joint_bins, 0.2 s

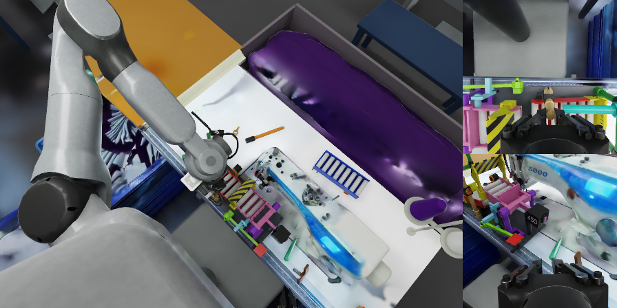R joints -14 -8 -98 132 37 15 20, 204 -196 124, 55 51 -66, 68 -74 0, 18. L joints 138 42 -75 -132 23 -3 59, 258 172 158, 0 0 -100, -3 100 0, 14. Camera 137 -34 1086, 24 25 -94, 73 -69 0

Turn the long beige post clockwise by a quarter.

128 128 128 128 128 128 128 54 126 128 129 127 134 116 127 0
